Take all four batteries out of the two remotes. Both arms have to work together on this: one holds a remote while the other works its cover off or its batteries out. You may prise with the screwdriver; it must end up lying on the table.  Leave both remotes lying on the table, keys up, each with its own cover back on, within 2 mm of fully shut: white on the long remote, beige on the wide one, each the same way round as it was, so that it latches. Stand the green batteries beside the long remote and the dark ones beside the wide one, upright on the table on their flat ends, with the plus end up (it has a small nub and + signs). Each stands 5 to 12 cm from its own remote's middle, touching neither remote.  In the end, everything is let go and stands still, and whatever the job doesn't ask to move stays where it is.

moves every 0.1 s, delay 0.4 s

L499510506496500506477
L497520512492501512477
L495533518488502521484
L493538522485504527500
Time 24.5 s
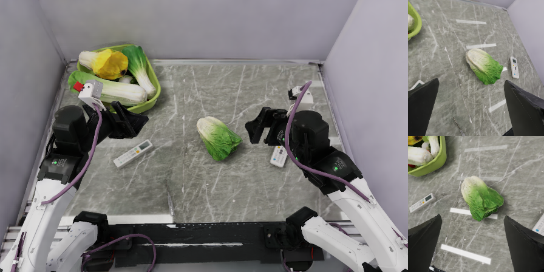C560 R543667362467537587592534521086 L454667365550523583579449466087

L491540520485508532500
L489541516484511535500
L487538510485515536500
L486539507484517536500
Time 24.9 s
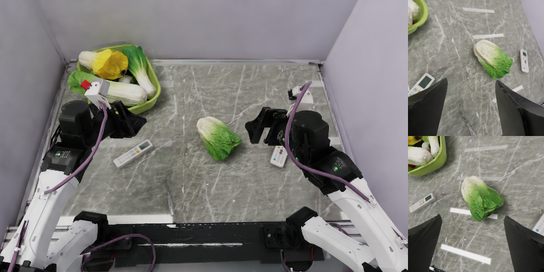C560 R543667362467537587592534521086 L453675368548537579584454471064

L484540503482520535500
L482539500481522533500
L482535497480524531500
L482532494480526530500
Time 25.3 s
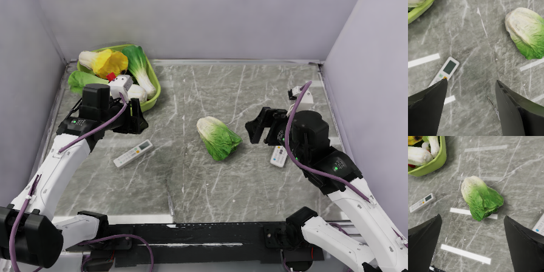C560 R543667362467537587592534521086 L451691374539566564592475470064

L483528491479527528500
L483526490479528526500
L483521490479527522500
L484517490480526519500
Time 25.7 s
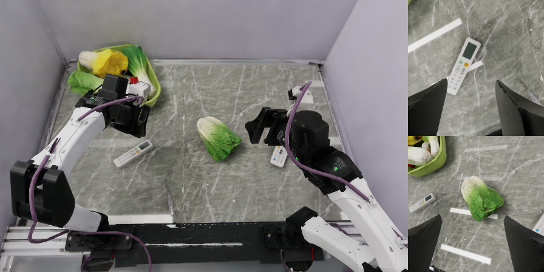C560 R543667362467537587592534521086 L447705376525588540589495455064

L486511490483523516500
L488507491485520513500
L492501492489514509500
L494496494493509505500
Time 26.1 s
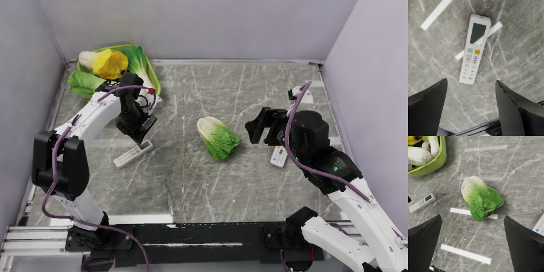C560 R543667362467537587592534521086 L443715374510598516576502435064

L496493496496505503500
L498492497498504502500
L499492498498503501500
L499493498498502501500
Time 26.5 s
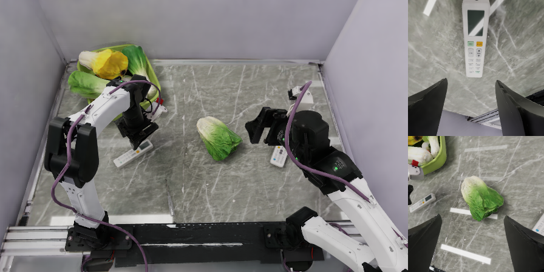C560 R543667362467537587592534521086 L440719373501600501564500423064

L500494498
L500497498
L500500497
hold
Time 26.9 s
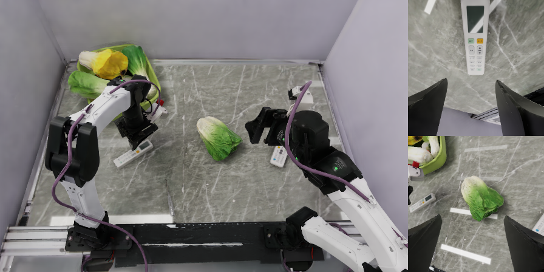C560 R543667362467537587592534521086 L440718373500600500562500421064

hold
hold
hold
hold
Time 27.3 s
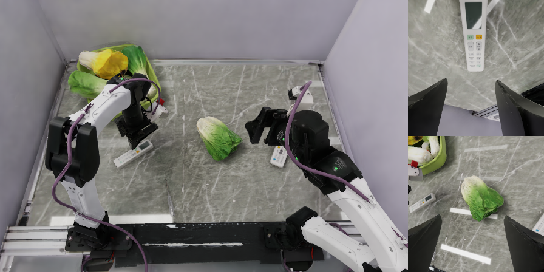C560 R543667362467537587592534521086 L440717372499600499561499421064

hold
L493513496
L486525492
L480537485
L479538484502499499500
L480530491505498499500
L487514501508498498500
L492510505509499498500
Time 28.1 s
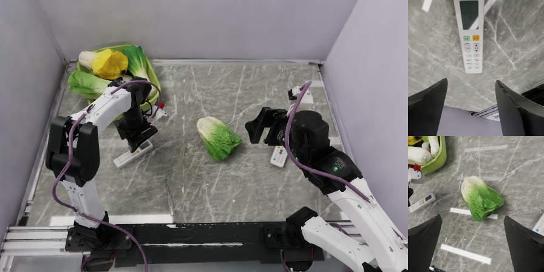C560 R543667362467537587592534521086 L439722370498600495560497420064

L494510505508499498500
L492512500506499498500
L492512499505498499500
L493508501505498499500
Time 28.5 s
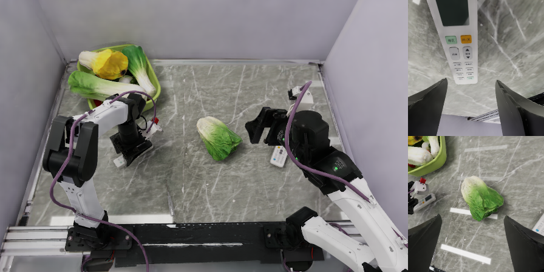C560 R543667362467537587592534521086 L434733364498600493561496421064

L495507502505498499500
L496506503505499499500
L496508502504499499500
L495509501503499499500
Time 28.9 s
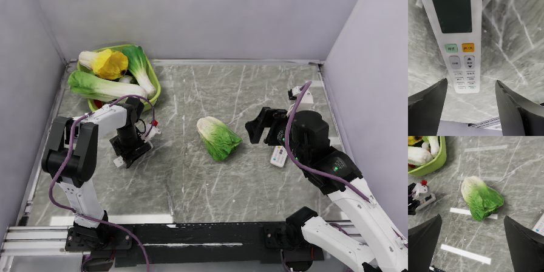C560 R543667362467537587592534521086 L433737363498600494561497421064

L495509500
L495507499
L495506499
L495505498
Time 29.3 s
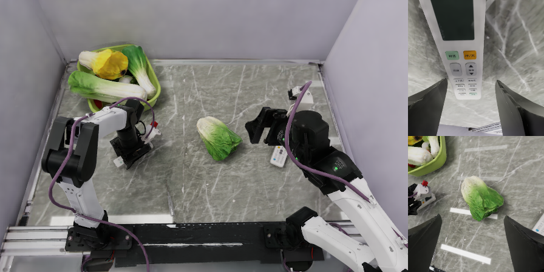C560 R543667362467537587592534521086 L433739364498600497561498421064

L495505498
L495504497
L495504497
L496503497
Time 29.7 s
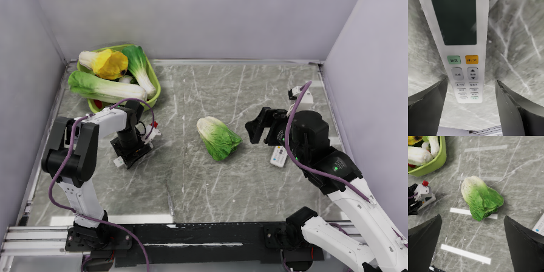C560 R543667362467537587592534521086 L433739364499600498561499421064

L498501499
hold
hold
hold
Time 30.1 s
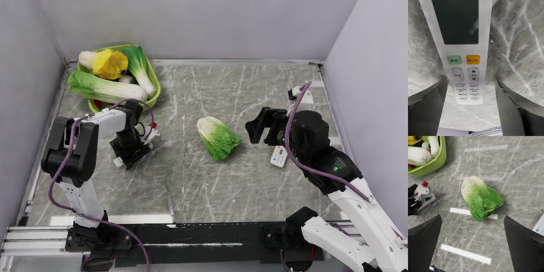C560 R543667362467537587592534521086 L432740364499600498562499421064

hold
hold
hold
hold
hold
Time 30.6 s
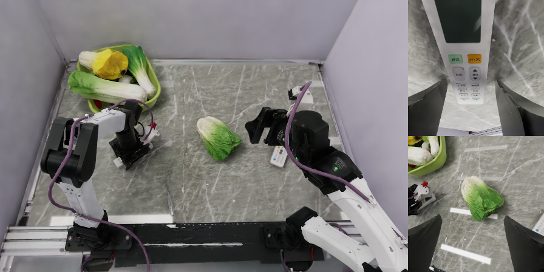C560 R543667362467537587592534521086 L432740364499600499562500421064

L500501499500500500460
L500501499500500500460
L500501500500500500460
L501498501500500500466
L501498501500500500466
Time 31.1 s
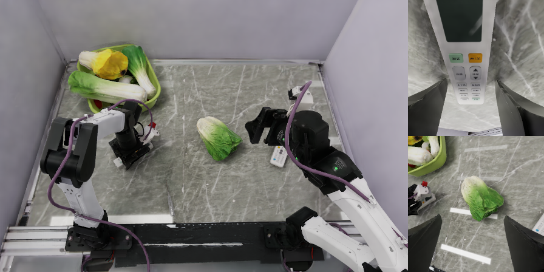C560 R543667362467537587592534521086 L431740364499600499562500421059

L501498501500500500466
L501498501
L501498501
L501498501
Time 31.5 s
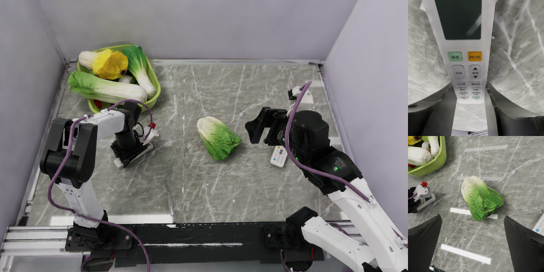C560 R543667362467537587592534521086 L431740363499600498562499422035

L501498501
L501498501
L501498501
L501498501
L501498501
L501498501
L501498501
L501498501
L501498502
L501499502
R491491496499494497462 L501483503
R482481492499487494462 L501468504
R471467486498478491472 L510455510507502496490
R461454479500470489500 L519447515514504492490
R457450471500464488500 L533454520522509486490
R457455464500461485500 L545464526528512482490
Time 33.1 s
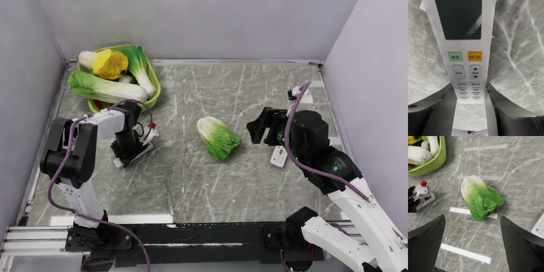C560 R542667362467539586592533521063 L431739364499600498562499422035

R460459457500459485500 L555473529531516479490
R463463453500458485500 L559477531533518477490
R467469449500457485500 L560472530535519476490
R470472446501456486500 L561464532538520475490
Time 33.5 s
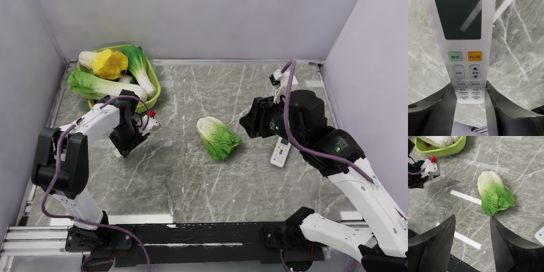C560 R530654359450544574587526543049 L435726368505599511560506420035

R474477442501456487500 L563453529540521474490
R478479440501455489500 L564445525540522474490
R482485440501457491500 L562438518541523474490
R485489442501459492500 L561433512541524474490
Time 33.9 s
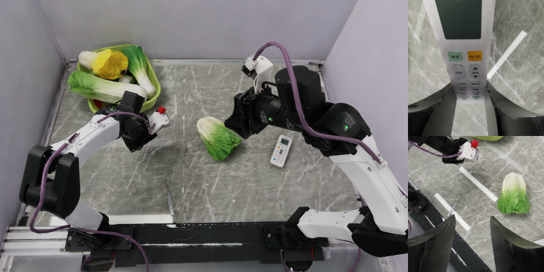C560 R516640348431551551566516573049 L449721373525591534550518415035

R481502454501467494500 L557428502542524475490
R475510467500475495500 L555423496542525475490
R474517481500484497500 L551419486543525475490
R473518491500491498500 L546416479543525475490
